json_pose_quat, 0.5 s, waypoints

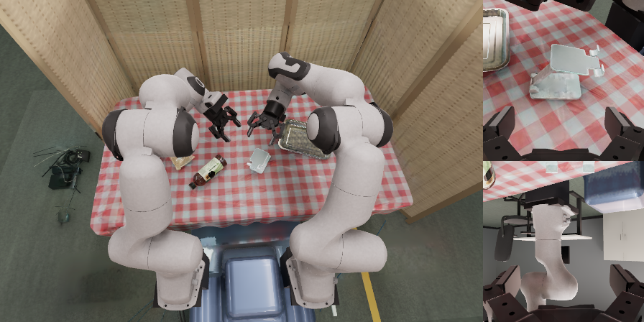R 435 -61 222, -84 45 -29, -47 -88 -1, 85. L 514 42 153, -41 -65 -64, -87 49 5, 85. Camera -136 11 1120, 47 0 -88, -1 -100 0
{"right": {"position": [0.435, -0.061, 0.222], "rotation": [0.148, -0.780, 0.192, 0.577], "gripper": 0.085}, "left": {"position": [0.514, 0.042, 0.153], "rotation": [0.376, 0.465, -0.778, 0.192], "gripper": 0.085}}

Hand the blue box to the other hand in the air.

{"right": {"position": [0.431, -0.060, 0.229], "rotation": [0.145, -0.779, 0.198, 0.577]}, "left": {"position": [0.493, 0.120, 0.168], "rotation": [0.289, 0.539, -0.779, 0.139]}}
